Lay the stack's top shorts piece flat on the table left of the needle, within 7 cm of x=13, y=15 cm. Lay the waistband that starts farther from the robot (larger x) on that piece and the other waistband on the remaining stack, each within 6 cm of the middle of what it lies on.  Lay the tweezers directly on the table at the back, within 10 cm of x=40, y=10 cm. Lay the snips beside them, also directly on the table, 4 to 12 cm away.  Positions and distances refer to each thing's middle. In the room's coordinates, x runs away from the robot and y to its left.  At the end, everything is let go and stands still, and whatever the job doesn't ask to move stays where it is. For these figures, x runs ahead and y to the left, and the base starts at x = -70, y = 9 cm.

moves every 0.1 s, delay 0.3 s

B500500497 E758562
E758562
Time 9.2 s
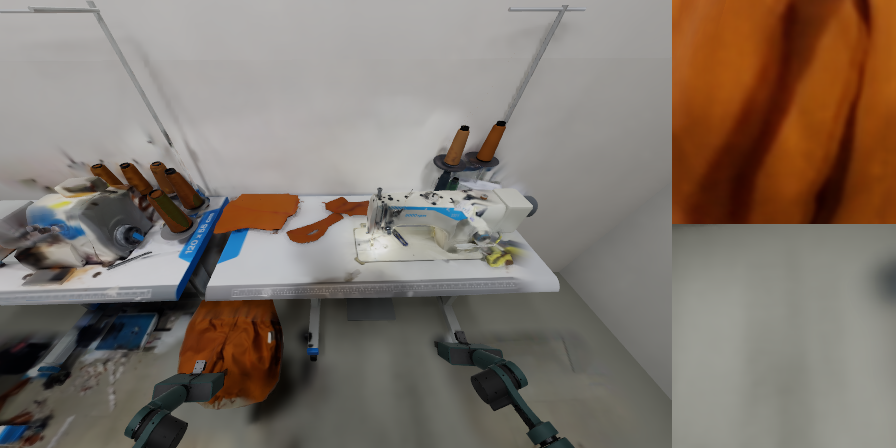C543 R601709318499588548600503497086e608634210 L397715297496587549600502504086e396631192 E505545

E711521
E640501
E569500
E516500
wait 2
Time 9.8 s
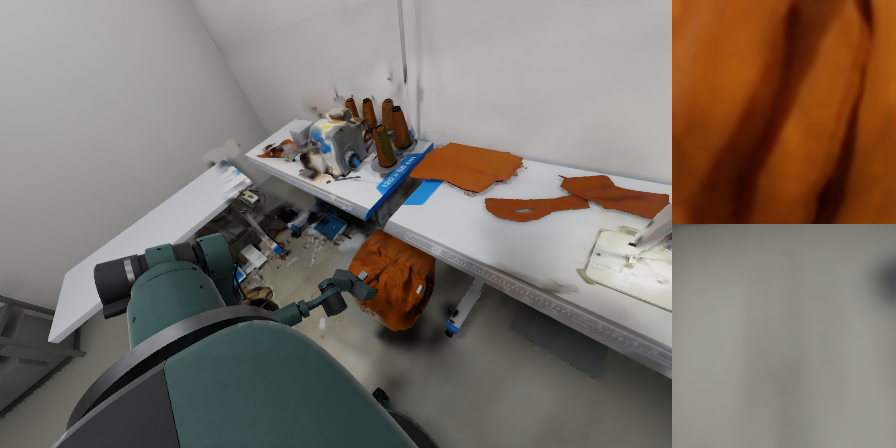C546 R624710218534588534567503426086e551635138 L469715351533587536572502430086e391632279 E549556

L489483502498497500500
L479465505496493501500
L471454507495491502491
L468448507494490501491
L467447507494490501491
L466447507494490502494
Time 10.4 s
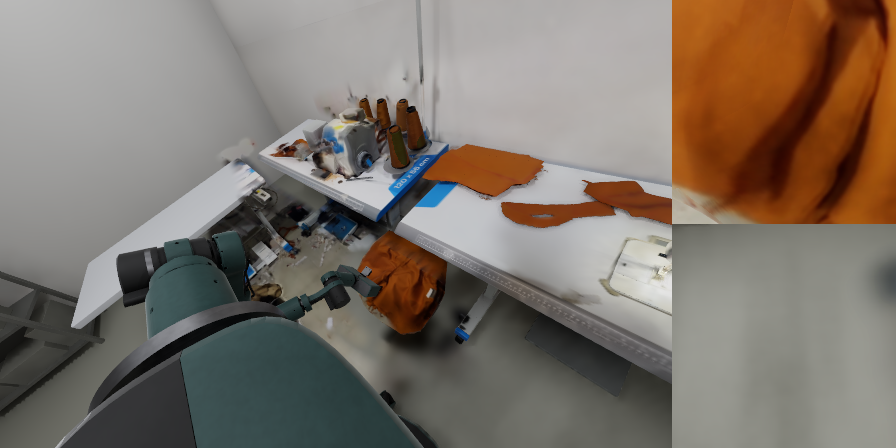C545 R623710211536588532563503422086e546635135 L470705355532589533573500431083e390631285 E552556

L466446508495489502493
L466446508495489502494
L466447509495489502492
L466448510495489502493
L464448510495488502491
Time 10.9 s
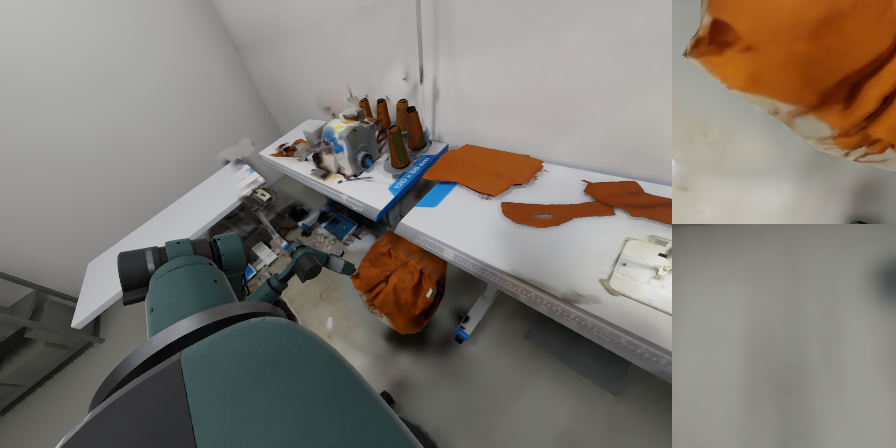C545 R623710211536588532563503422086e546635135 L452679358523593529584496446070e384628288 E552556

L463447510496488502493
L463448511496488503491
L461449512496487503493
L462450512497487502491
L462450511497486503493
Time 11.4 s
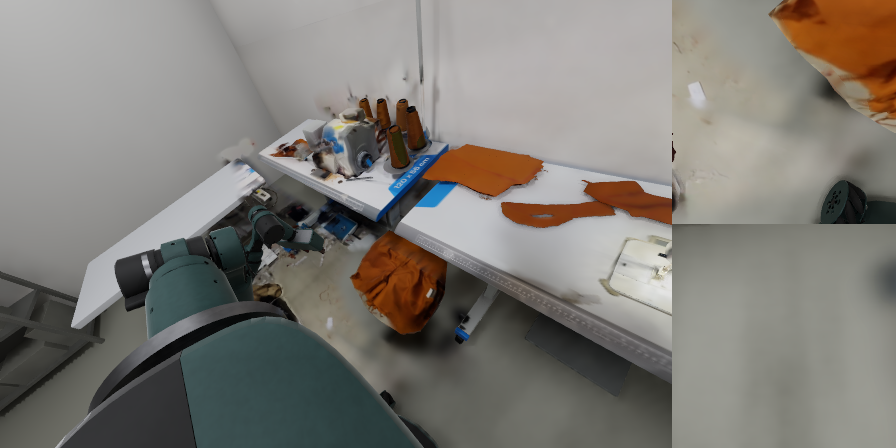C545 R623710211536588532563503422086e546635135 L430647363512597523595495470054e385627307 E552556

L471460509498489502494
L479470508499493501500e493479531
L489485504499497501500e487486514
L498496501
L500500500
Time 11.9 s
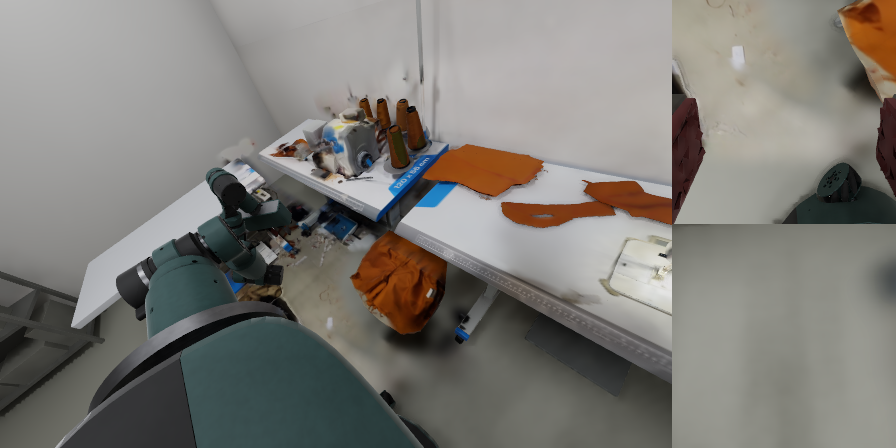C545 R623710211536588532563503422086e546635135 L411623368503598518600498493041e392621332 E552556

hold
B504500495
B508501489
B512501485
B514502482
B515502480
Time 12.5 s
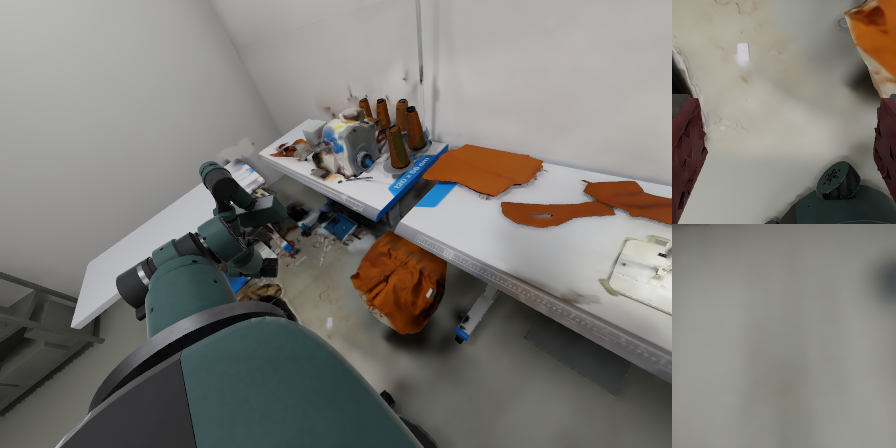C545 R623710211536588532563503422086e546635135 L410621369502598518600499495040e389617335 E552556

B514502480
B514502480
B514502480
B515502480
B515502479
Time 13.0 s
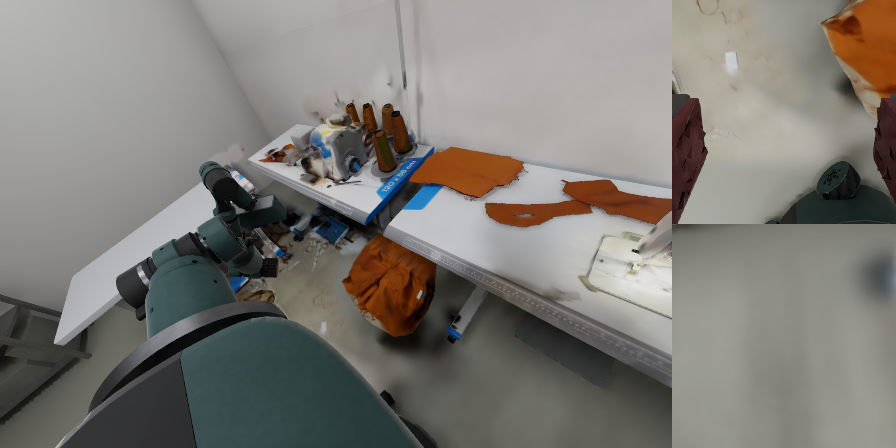C545 R625709214535588533564503423086e550634138 L410620369501598518600499496040e389617335 E552556

B515502479
B514503479
B514503480
B514503480
B514502480
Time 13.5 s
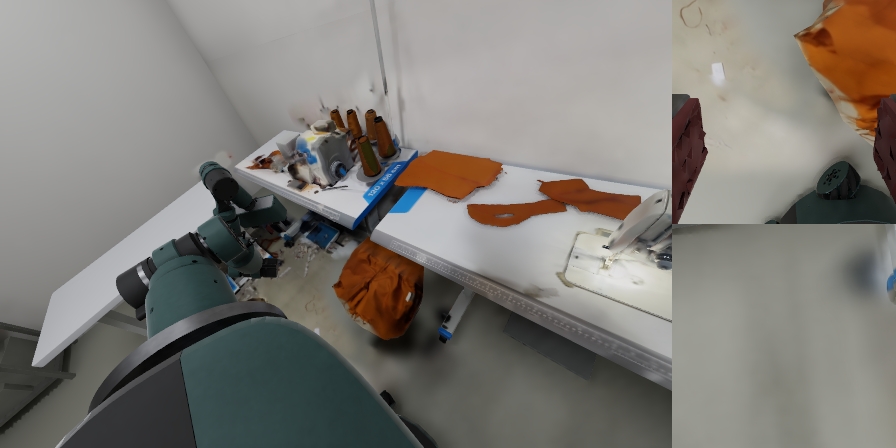C545 R625711211536588532563503422086e548636136 L412622370502598518600499495040e391618336 E552556

B515502480
B515502479
B515502479
B515502480
B514502480
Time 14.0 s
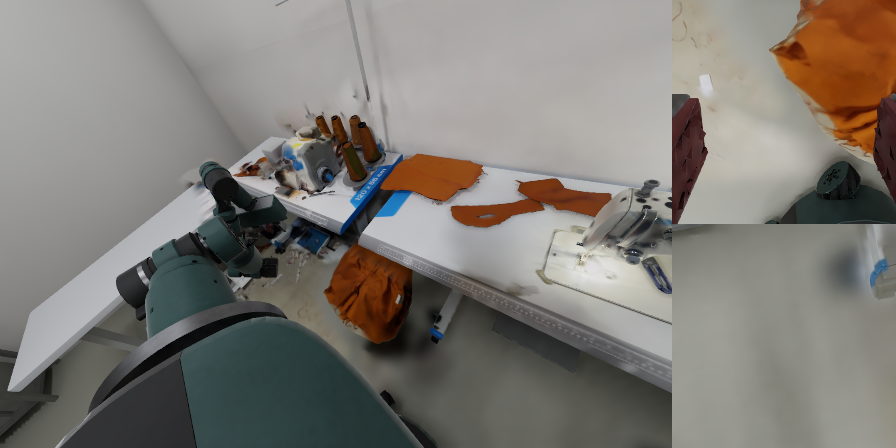C545 R626709210536588532563503422086e549634134 L412619368502598518600499495040e392616334 E552556

B514502480
B514501480
B514501480
B515501479
B515501479
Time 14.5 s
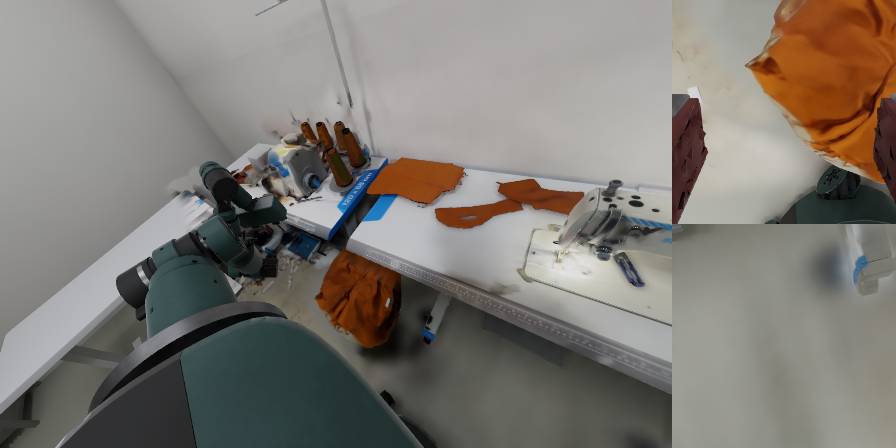C545 R622708211536588532562503422086e545633137 L409619371502598518600499494040e389615337 E552556

B515501479
B515501480
B515501480
B514501480
B514501480
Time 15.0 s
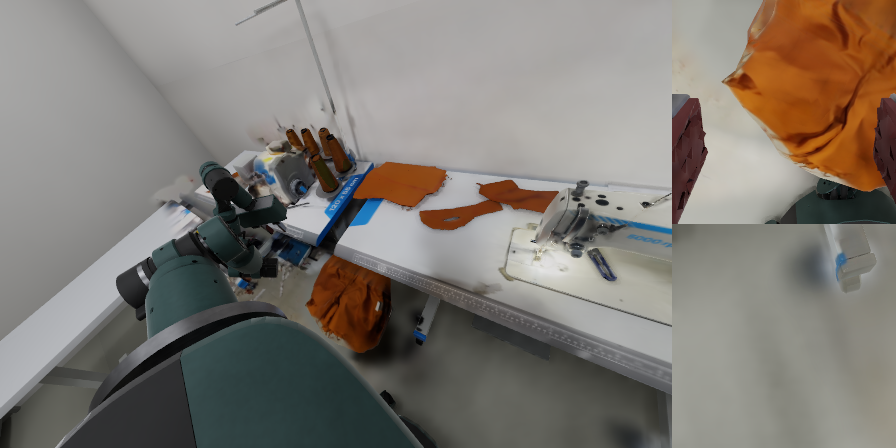C545 R618713213536588532562503422086e540637139 L406623373502598518600499494040e385620340 E552556

B514501479
B515501480
B515501480
B515501480
B515501480
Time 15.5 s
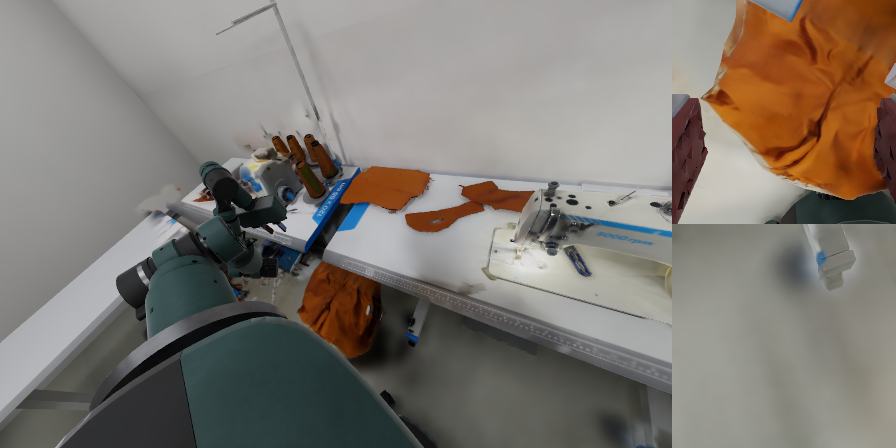C545 R623710211536588532562503422086e546635136 L411621370502598518600499494040e390617337 E552556

B515501479
B515501479
B515501479
B515501480
B514501480
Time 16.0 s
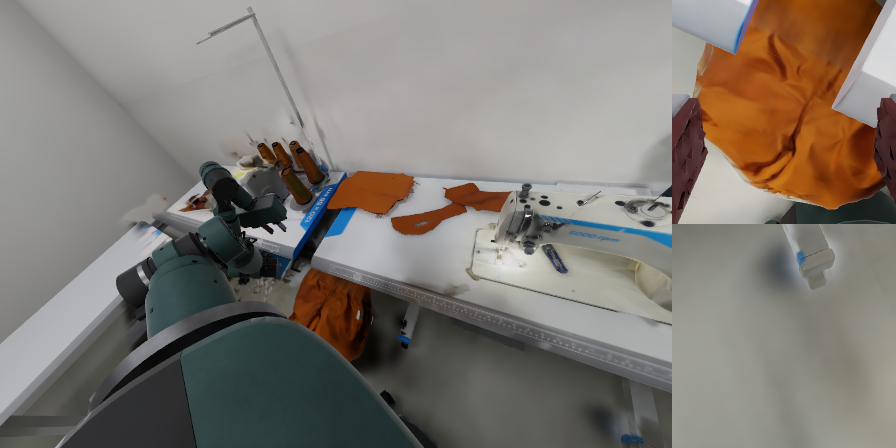C545 R622709209536588532562503422086e545634135 L411620370502598518600499494040e390616336 E552556

B514501480
B514501480
B515501480
B515501479
B515501479
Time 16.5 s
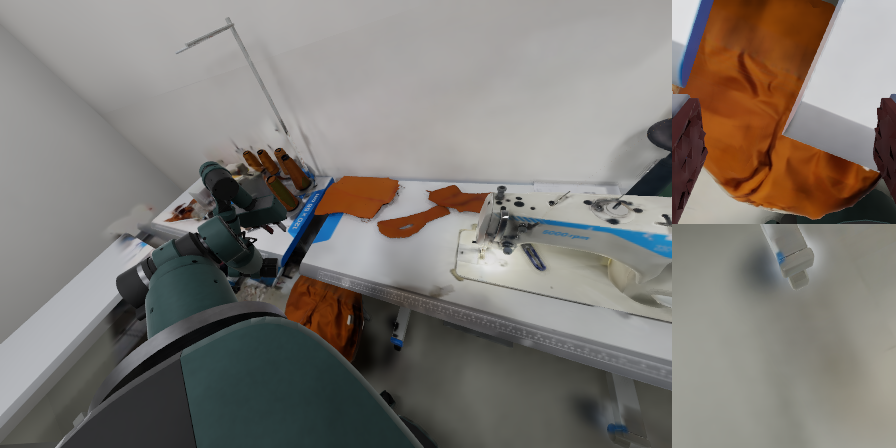C545 R622707206536588532562503422086e545632131 L410618365502598518600499494040e389614332 E552556

B515501480
B515501480
B515501480
B515501480
B515501480
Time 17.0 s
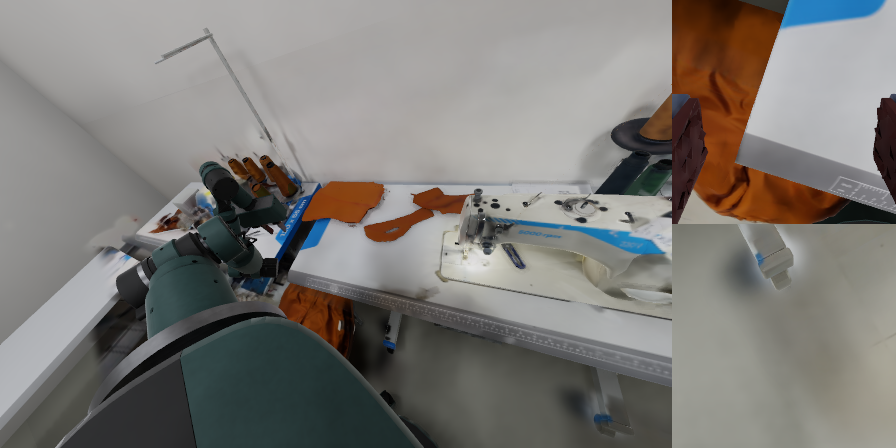C545 R623710212536588532563503422086e547635137 L410621370502598518600499495040e389618336 E552556

B515501479
B515501479
B514501479
B514501480
B510501485
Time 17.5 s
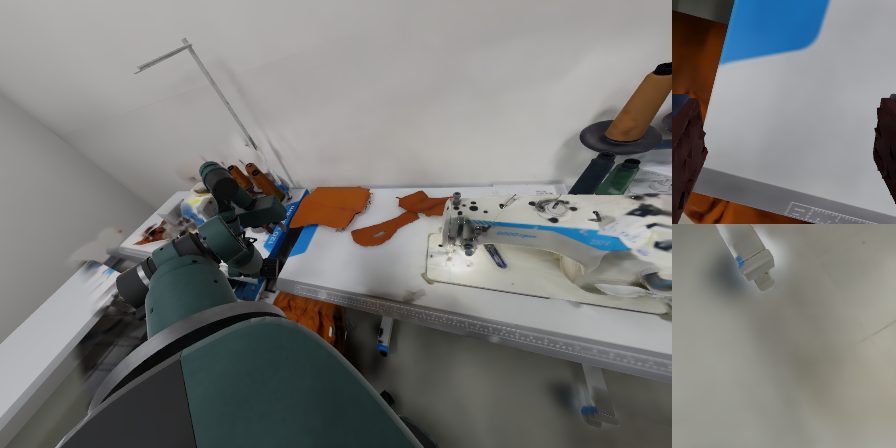C545 R626710212536588532563503422086e549635137 L413621370502598518600499495040e392617337 E552556

B507501491
hold
hold
hold
hold
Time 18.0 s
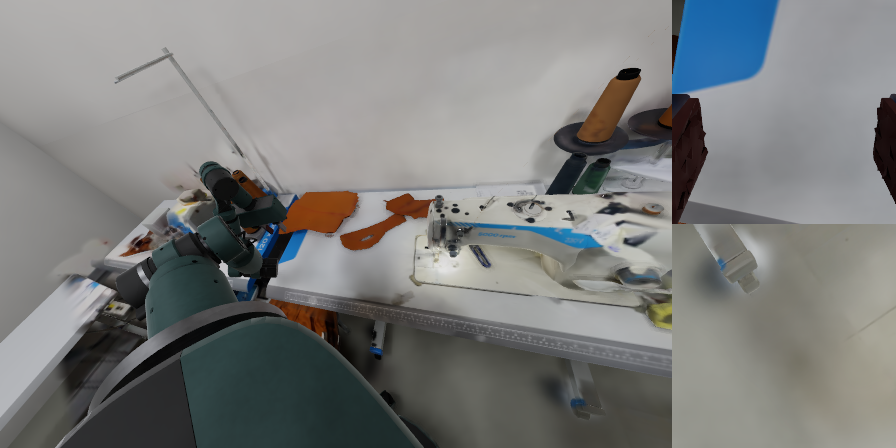C545 R626710213536588532563503423086e550635138 L412621370502598518600499495040e391617336 E552556

hold
L519499508499510502513
L539497515498521504513
L551495520498529505522e490466537
L557494523497533505518e490456544
L558495523496533505516
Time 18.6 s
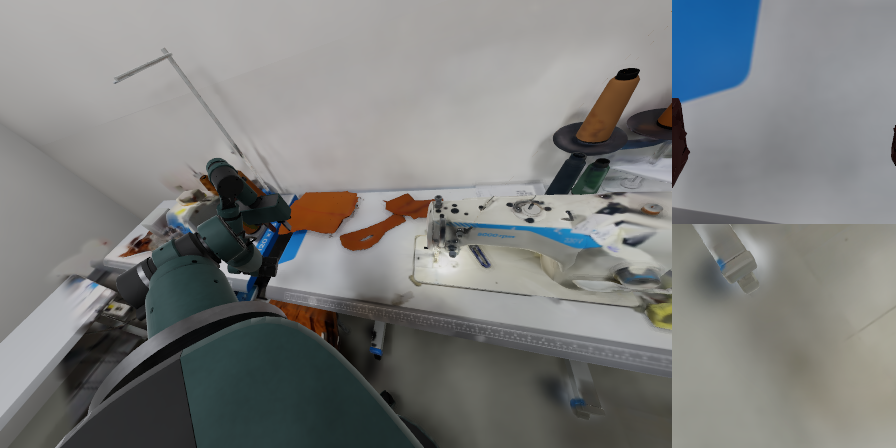C545 R626710213536588532563503423086e550635138 L417621372501599516599502484051e391614340 E552556

L559495524496533504511
L559496523497533503506
L559496523497533503500
L559502524497532502500
L560506525497532501500
